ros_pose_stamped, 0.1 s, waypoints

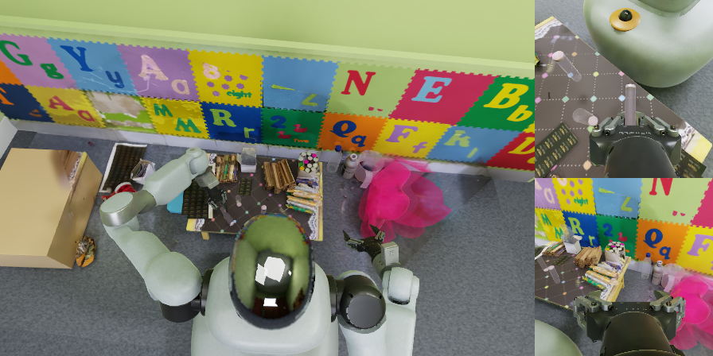R 299 -323 214, 78 22 -58, 27 -96 1, 102. L 409 195 38, -35 -30 -88, -65 76 0, 21. Camera -116 13 1342, 48 0 -88, 3 -100 2
right_pose: {position: {x: 0.2990, y: -0.3226, z: 0.2140}, orientation: {x: -0.881, y: -0.125, z: -0.453, w: 0.059}}
right_gripper: {position: 0.1018}
left_pose: {position: {x: 0.4092, y: 0.1947, z: 0.0384}, orientation: {x: 0.335, y: -0.911, z: 0.085, w: 0.225}}
left_gripper: {position: 0.0212}

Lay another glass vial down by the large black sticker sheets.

left_pose: {position: {x: 0.4087, y: 0.1939, z: 0.0229}, orientation: {x: 0.337, y: -0.910, z: 0.084, w: 0.227}}
left_gripper: {position: 0.0089}
